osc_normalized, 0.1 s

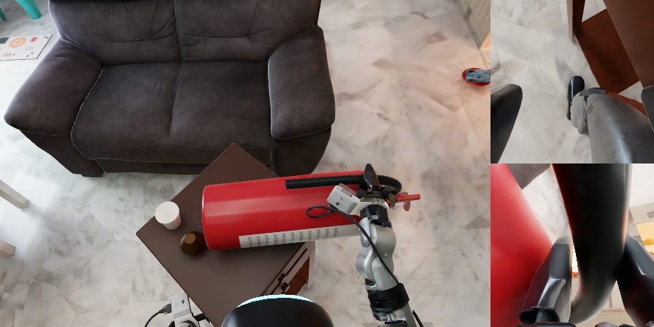R 387 -243 940, 97 -18 -13, 9 -24 97, 25. L 187 228 558, 46 7 -89, 24 -97 5, 89. Camera -1 0 1579, 57 4 -82, -6 -99 -8

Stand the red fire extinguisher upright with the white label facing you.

[0.003, -0.012, -0.005, 0.000, 0.006, 0.001, 1.00, 0.000, 0.000, 0.000, 0.000, 0.000, 0.000, -0.98]
